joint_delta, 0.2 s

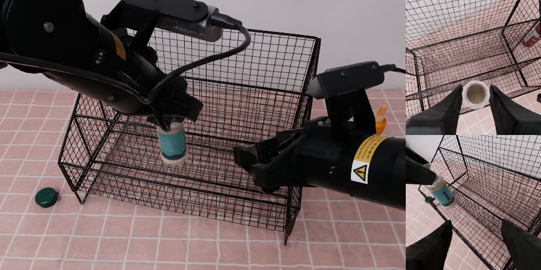R joints 37 75 -39 1 0 12, 295 -58 203, 64 53 -55, 52 -83 -20, 64. L joints -35 87 -73 -1 43 -5, 335 62 235, 49 -30 -82, -50 -86 1, 34. Camera 26 12 510, 69 1 -73, 0 -100 -2

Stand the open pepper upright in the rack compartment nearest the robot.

R454494452469627560501 L498500501505499495466
